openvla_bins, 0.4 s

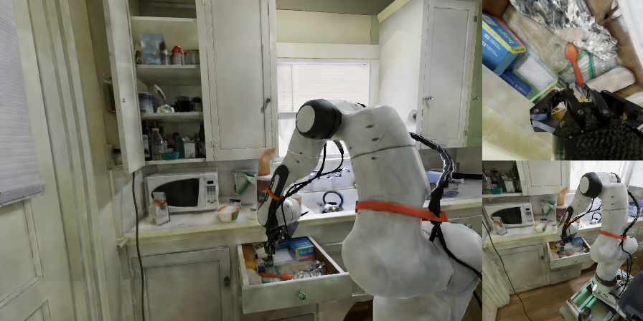R 148 455 810, -2 98 19, -55 15 -82, 36. Camera 440, -4 -99 -10

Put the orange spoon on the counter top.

134 156 121 114 80 113 104
